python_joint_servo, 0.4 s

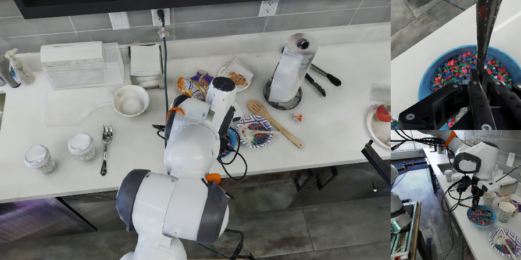R joints -16 7 -2 -129 3 130 8, 479 -139 110, -12 7 -99, 46 89 1, 9. Camera -56 -68 1268, 46 -1 -89, 0 -100 1
arm.servo_j([-0.272, 0.114, -0.026, -2.258, 0.057, 2.263, 0.131])
arm.gripper.move(0.009)

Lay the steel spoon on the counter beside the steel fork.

arm.servo_j([-0.267, 0.116, -0.025, -2.247, 0.049, 2.236, 0.144])
arm.gripper.move(0.000)
